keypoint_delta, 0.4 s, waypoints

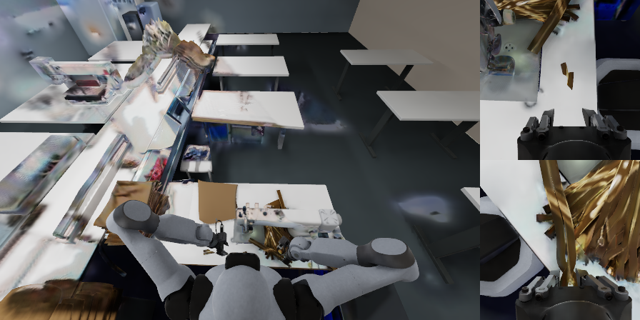R 248 1219 250, -6 100 5, 64 0 76, 25. L -94 1172 295, 34 94 1, 2 0 -100, 46. Camera 1266, -1 76 65, 100 2 0

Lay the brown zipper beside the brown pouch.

R373489533518500508470500477 L500500500500500496500500505
